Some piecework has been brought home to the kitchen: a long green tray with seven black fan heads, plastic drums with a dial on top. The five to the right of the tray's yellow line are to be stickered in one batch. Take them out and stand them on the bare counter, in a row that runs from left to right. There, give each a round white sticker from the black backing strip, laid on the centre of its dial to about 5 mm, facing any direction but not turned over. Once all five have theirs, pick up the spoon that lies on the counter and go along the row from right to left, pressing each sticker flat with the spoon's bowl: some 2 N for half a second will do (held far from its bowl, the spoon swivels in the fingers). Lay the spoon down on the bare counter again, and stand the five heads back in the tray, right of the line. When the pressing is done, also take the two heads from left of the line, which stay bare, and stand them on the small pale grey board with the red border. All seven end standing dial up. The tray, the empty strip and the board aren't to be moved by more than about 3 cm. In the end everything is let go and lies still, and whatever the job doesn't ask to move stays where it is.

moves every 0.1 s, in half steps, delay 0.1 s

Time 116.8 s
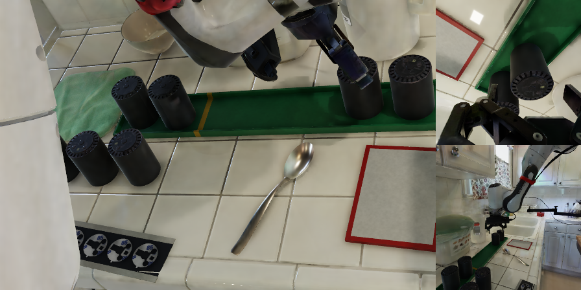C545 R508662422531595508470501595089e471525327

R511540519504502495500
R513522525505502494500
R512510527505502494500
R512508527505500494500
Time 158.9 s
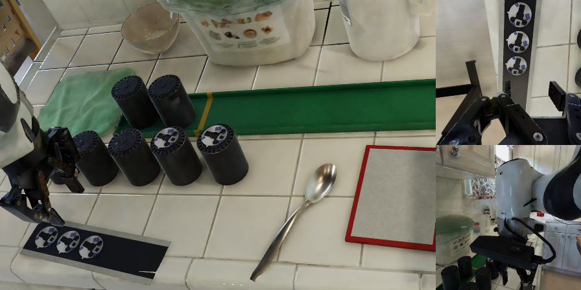C545 R397657382499600499535502594056e433510308

R501556493
R504568501
R502570504
R499564507
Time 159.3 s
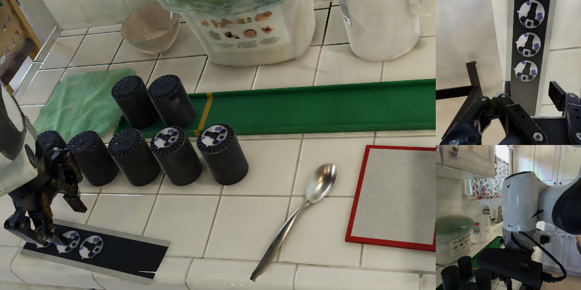C545 R396665379499600499535501594056e431513310

R497556510
R495536514
R492530517
R492524517
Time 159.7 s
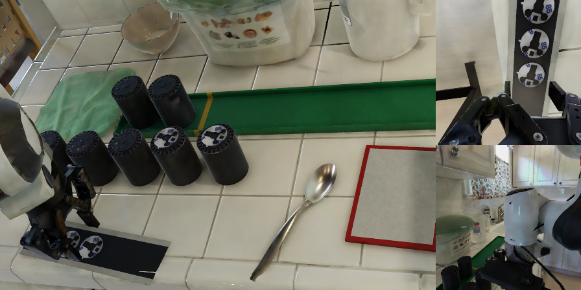C545 R397673378499600499535501594056e429517314

R491522515
R492524514
R493524512
R493518512
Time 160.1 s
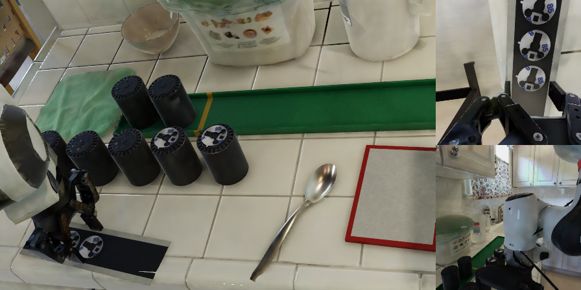C545 R397676378500600499535501594056e428519316

R493518512
R493518512
R491514511
R491510511
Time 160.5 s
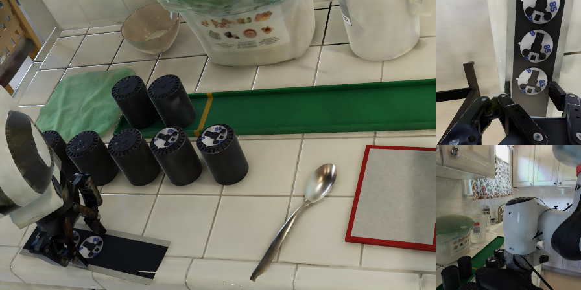C545 R397678378500600499535501594056e427521317

R491506511
R491502511
R491500511
R493502509
